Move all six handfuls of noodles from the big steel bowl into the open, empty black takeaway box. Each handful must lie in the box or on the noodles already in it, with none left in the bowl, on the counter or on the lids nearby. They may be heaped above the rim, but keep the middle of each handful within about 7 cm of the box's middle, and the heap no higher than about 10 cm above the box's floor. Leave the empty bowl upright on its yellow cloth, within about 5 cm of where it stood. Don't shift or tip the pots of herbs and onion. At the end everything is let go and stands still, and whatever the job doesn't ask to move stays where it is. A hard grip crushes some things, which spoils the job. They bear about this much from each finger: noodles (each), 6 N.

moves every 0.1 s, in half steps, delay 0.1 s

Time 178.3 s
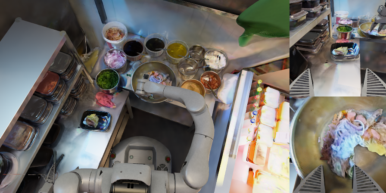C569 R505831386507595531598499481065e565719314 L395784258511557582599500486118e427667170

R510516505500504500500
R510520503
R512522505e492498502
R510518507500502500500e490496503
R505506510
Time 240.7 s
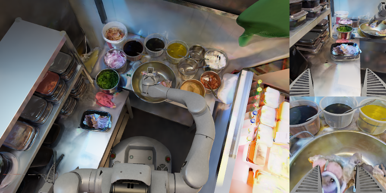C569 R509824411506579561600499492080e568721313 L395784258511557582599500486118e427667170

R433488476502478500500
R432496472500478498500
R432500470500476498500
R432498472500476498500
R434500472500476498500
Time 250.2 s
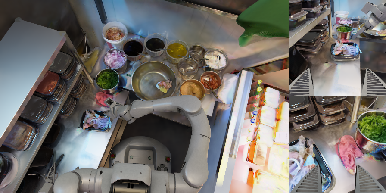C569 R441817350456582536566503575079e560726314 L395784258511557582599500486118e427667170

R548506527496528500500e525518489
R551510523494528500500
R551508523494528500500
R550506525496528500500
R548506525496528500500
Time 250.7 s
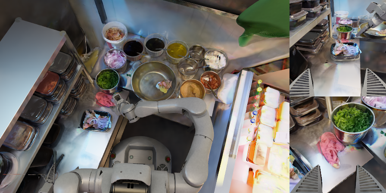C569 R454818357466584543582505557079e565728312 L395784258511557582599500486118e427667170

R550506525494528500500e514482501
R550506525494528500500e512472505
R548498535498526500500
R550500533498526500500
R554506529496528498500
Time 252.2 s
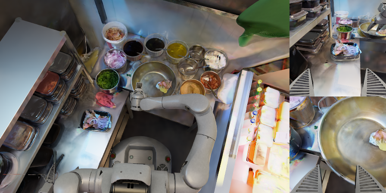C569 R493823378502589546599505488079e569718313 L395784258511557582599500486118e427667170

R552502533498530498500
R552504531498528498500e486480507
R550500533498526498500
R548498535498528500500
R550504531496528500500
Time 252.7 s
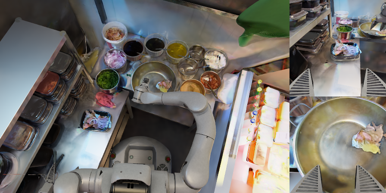C569 R505824385512590542594503467079e567716314 L395784258511557582599500486118e427667170

R550508527496528498500e484496505
R550510527496528498500e480498505
R552508533498524500500
R556512535500522500500
R560520529498518498500
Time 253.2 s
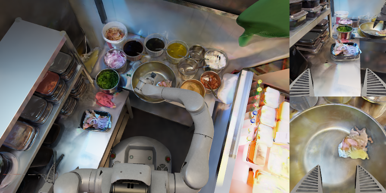C569 R518826392522591536585501447079e564717315 L395784258511557582599500486118e427667170

R560524529496516500500
R535516516498510500500
R533516514498510500500
R535516518498510500500
R535516518498510500500
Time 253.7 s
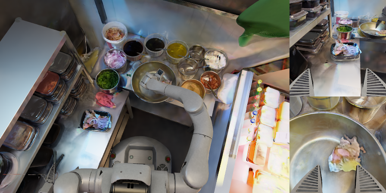C569 R531831399527591532578499437079e564721314 L395784258511557582599500486118e427667170

R516510507e500522494
R512510505498504502500e500522494
R522514507498506500500
R523512509500506500500
R512506507
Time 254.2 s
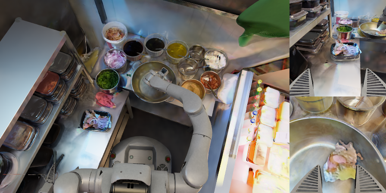C569 R536833401528591530575499434079e563725313 L395784258511557582599500486118e427667170

R510504507500502500500
R513504509
R508504508500504500500
R506504506
R506504504
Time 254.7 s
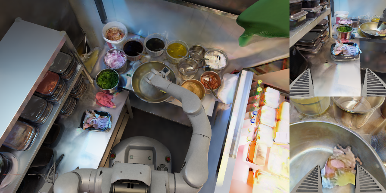C569 R539834403529591530574499432079e563726313 L395784258511557582599500486118e427667170

R502504502
hold
hold
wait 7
R500514500500502500500
R500526498
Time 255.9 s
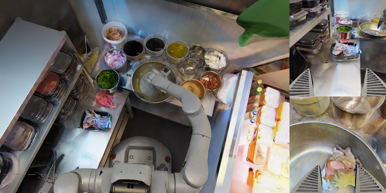C569 R539835403529591529573499432079e562728313 L395784258511557582599500486118e427667170

R498536496
R500538496
R504536496498500500500
R504530498e489532489
R502518500e493526490
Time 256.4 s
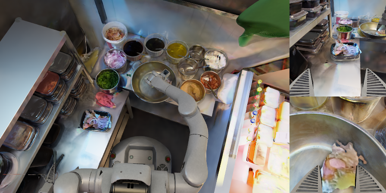C569 R539843403528592529573500431079e559732312 L395784258511557582599500486118e427667170

R502516498500500498495
R498508504500500498495
R494502508500500500491
R493500510502500500494
R496504504
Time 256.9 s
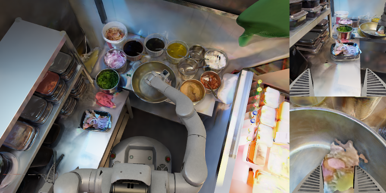C569 R538845404528592528572499431068e555736310 L395784258511557582599500486118e427667170

R500508500
R506508500
R508508500
R510504501
R510502501
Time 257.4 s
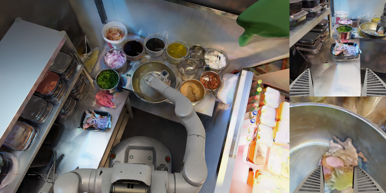C569 R537847403527592528572500431068e555737310 L395784258511557582599500486118e427667170

R508500502
R508498504
R506498504
R506498504
R506498502
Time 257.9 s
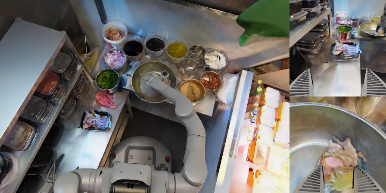C569 R538847403528592529572500431068e555737310 L395784258511557582599500486118e427667170

R504500502
hold
hold
hold
hold
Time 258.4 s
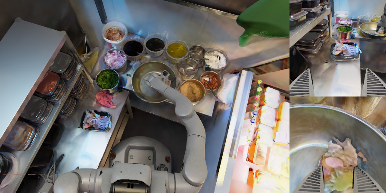C569 R538847403528591529572500431068e555737310 L395784258511557582599500486118e427667170

R500500498500500500493
R500500498500500500493
hold
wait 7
R500500502500500500505
R500500502500500500505
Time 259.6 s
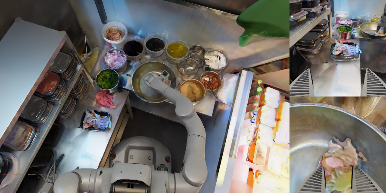C569 R539847403528591529572499431063e555737310 L395784258511557582599500486118e427667170

hold
hold
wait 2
R498500500498500500494
R498500500498500500494
R498502496
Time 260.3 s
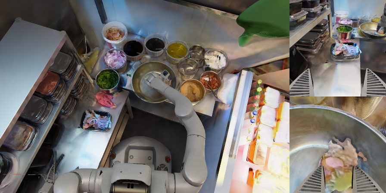C569 R539847404529591529572499431062e555737310 L395784258511557582599500486118e427667170

R498502496
hold
hold
hold
hold
hold
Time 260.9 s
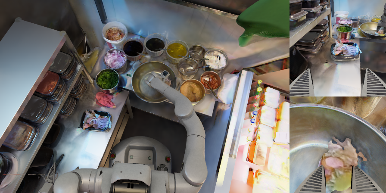C569 R539847403529592528572499431061e554737310 L395784258511557582599500486118e427667170

hold
R498500500500500500505
R498500500500500500505
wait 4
R500500500500500500494
R500500500500500500494
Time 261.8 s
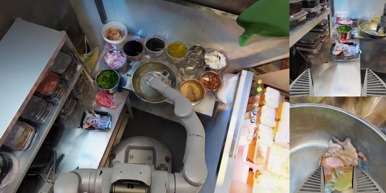C569 R538847403529592528572499431064e554738310 L395784258511557582599500486118e427667170

hold
hold
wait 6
R500500500500500500504
hold
hold
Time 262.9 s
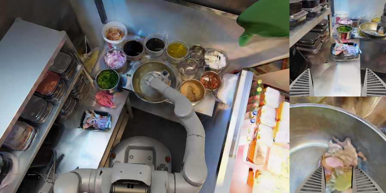C569 R538847403529592528572499431063e554738310 L395784258511557582599500486118e427667170

hold
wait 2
R500500500500500500494
R500500500500500500494
hold
hold
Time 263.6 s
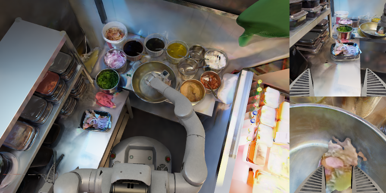C569 R538847403529592528572499431061e554738310 L395784258511557582599500486118e427667170

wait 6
R500500500500500500505
R500500500500500500505
hold
hold
hold
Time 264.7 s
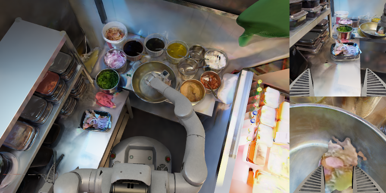C569 R538847403529592528572499431065e554738310 L395784258511557582599500486118e427667170

hold
R500500500500500500494
R500500500500500500494
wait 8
R498484500
R496470500
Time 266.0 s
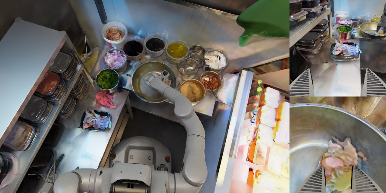C569 R538847403529592528572498431061e555736311 L395784258511557582599500486118e427667170

R494448506
R496434508
R495426510
R497424510
R499448512
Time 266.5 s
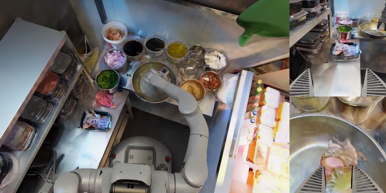C569 R536835402528592527572498431061e559729313 L395784258511557582599500486118e427667170

R503474512
R506494506
R504498504
R504498502
hold
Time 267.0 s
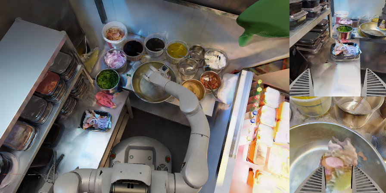C569 R536830404528592528572499431061e560724314 L395784258511557582599500486118e427667170

hold
hold
hold
R482494497502492500500
R462486494502484500500
R446478495502478500500
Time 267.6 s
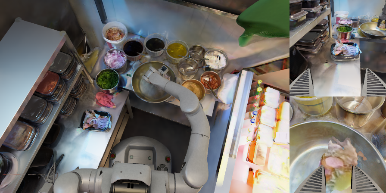C569 R533830403527592529574499433061e560723315 L395784258511557582599500486118e427667170

R438474496500476500500
R431476492500474500500
R427478492502472500500
R427482492502472500500e492498502
R427484492502472500500e490500503
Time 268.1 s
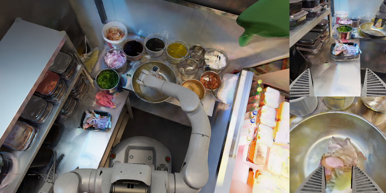C569 R518825401521592535586500449061e559718316 L395784258511557582599500486118e427667170

R429494486500472500500
R427496486500470500500
R427494488500470500500
R427494488500472498500
R427496488500472498500
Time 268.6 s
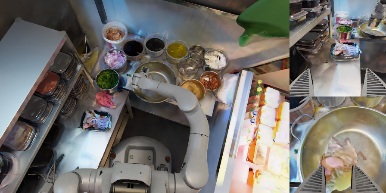C569 R499823397511592538596500473061e555717316 L395784258511557582599500486118e427667170

R427494490502472500500
R429494490502472500500
R429496490502472500500
R431496488502472498500
R433496486500472498500
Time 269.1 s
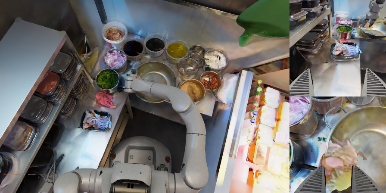C569 R483822395503591540600500494060e550716317 L395784258511557582599500486118e427667170

R435496482500472500500
R437494480502472500500
R440494473502472500500
R442496467500472498500
R452498467500472498500
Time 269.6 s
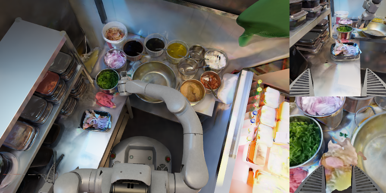C569 R468821389493591540599500517060e544715317 L395784258511557582599500486118e427667170

R456496468502472500500
R462496466502472500500e496476502
R464496464500472498500e494476502
R464492464500470498500
R466496460500470500500
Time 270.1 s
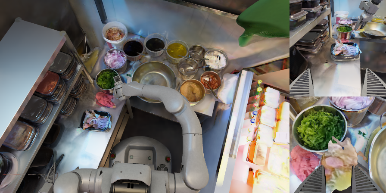C569 R456820380483591537591500541060e543711317 L395784258511557582599500486118e427667170

R469498456502472500500
R473496455502474498500
R475496453500474498500
R475496453500472500500
R475498451500472500500
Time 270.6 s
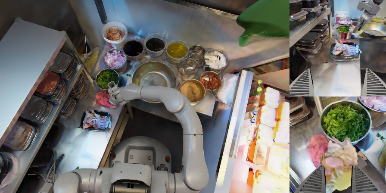C569 R448820369475591532579500561060e543707318 L395784258511557582599500486118e427667170

R477496451500472498500e506500500
R477496451502472498500e504502500
R475500447500474500500
R475500447498474500500
R475496451500472500500
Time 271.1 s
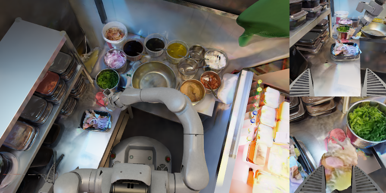C569 R443819358469591527565500576060e543706318 L395784258511557582599500486118e427667170

R475496449502472500500
R475496447502472500500
R473496447500472498500
R475498449500472498500
R473496453502472500500e490504499
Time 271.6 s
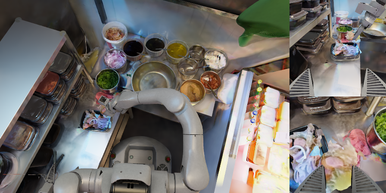C569 R436818344463591518543500590060e541704318 L395784258511557582599500486118e427667170

R473496449500472500500e490508499
R486500465498484500500
R488500471500486500500
R484498467500482500500
R482498465500482500500
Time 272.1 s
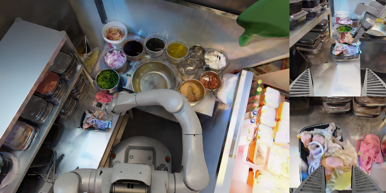C569 R432818335460591511527500596060e539704318 L395784258511557582599500486118e427667170

R489498483502490500500
R491498484502492500500
R489496485502490500500
R489496483500490500500
R491498486500492498500e494512498
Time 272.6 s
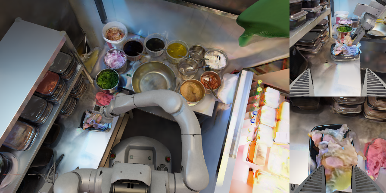C569 R429818331460591508521500598060e538704317 L395784258511557582599500486118e427667170

R493498490502492500500e496514500
R495502488500492500500
R495502486500494500500
R495500490502494500500
R498500494
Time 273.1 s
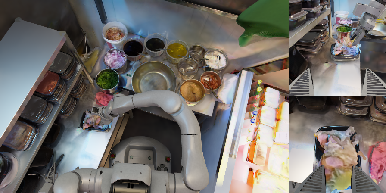C569 R428817328459591506515500599060e537705317 L395784258511557582599500486118e427667170

R498500496
hold
hold
R496510500
R496520500
R498526498
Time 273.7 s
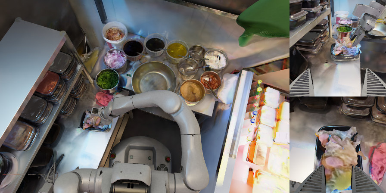C569 R428819328459591506514499599060e536706317 L395784258511557582599500486118e427667170

R498526498
R496520500
R496516500e498528498
R498510498500500500514e500524498
R502506498498502498514
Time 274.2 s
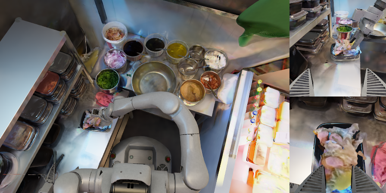C569 R427823328459591506513499599063e536709317 L395784258511557582599500486118e427667170

R500502502500500500508
hold
hold
hold
R500484498
R500468500
